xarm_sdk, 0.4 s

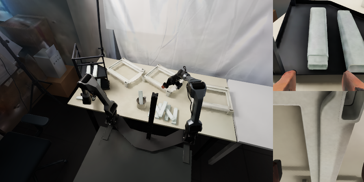R 408 -69 101, 23 45 -86, -89 46 0, 91. L 204 584 53, 83 35 -45, 39 -92 0, 50. Camera -542 -38 1048, 64 17 -75, 25 -97 0
right.set_servo_cartesian([407.8, -69.3, 100.9, -180.0, 30.2, -117.7])
right.set_gripper_position(785)
left.set_servo_cartesian([204.1, 584.2, 52.6, 179.6, -63.5, 23.1])
left.set_gripper_position(428)

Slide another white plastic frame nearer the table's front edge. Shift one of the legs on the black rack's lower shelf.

right.set_servo_cartesian([414.4, -52.8, 48.8, -180.3, 29.6, -117.8])
right.set_gripper_position(795)
left.set_servo_cartesian([244.7, 603.6, 31.4, 179.6, -63.5, 23.7])
left.set_gripper_position(418)
